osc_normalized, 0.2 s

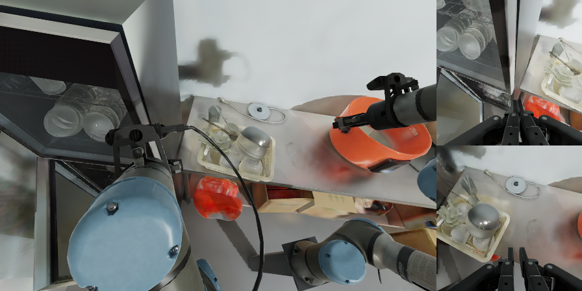R 369 -362 444, 50 1 -87, 1 -100 -1, 12. L 307 222 448, 64 8 -76, 10 -99 -2, 0. Camera 88 148 838, 53 -20 -82, -20 -97 10

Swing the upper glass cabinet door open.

[0.000, 0.000, 0.000, 0.000, 0.000, 0.000, 0.72, 0.066, -0.015, 0.024, 0.011, -0.083, 0.030, 1.00]
